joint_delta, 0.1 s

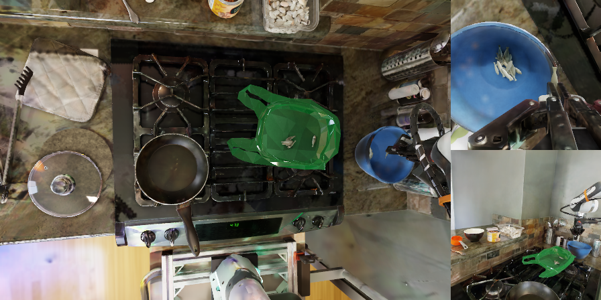R joints -36 13 -9 -108 3 122 -14, 442 -429 177, 2 -1 -100, 55 84 0, 6. Camera 452 209 770, -1 -21 -98, 0 -98 21

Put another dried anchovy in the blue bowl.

R474582487590517479499494
